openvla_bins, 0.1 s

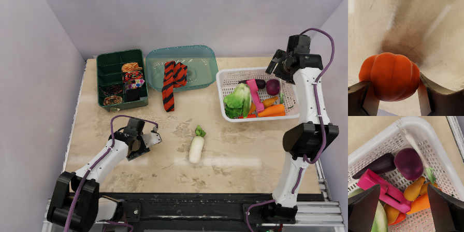R 458 -175 885, 31 -14 94, 87 45 -22, 76. L -197 145 911, -2 18 98, 42 90 -15, 50. Camera 921, -2 -38 -92

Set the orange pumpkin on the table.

128 128 127 128 128 127 224 128 128 128 128 128 128 32
